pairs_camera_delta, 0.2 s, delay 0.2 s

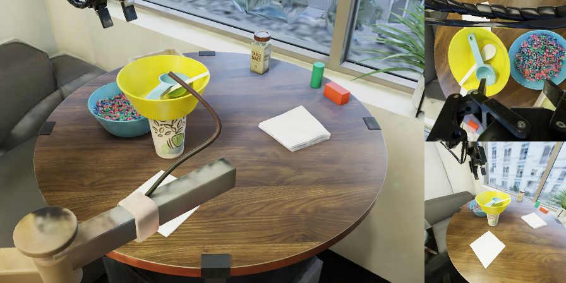R -177 -226 845, 29 90 33, -66 -6 75, 87. Camera 583, 0 -79 -61

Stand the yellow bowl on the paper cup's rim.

done
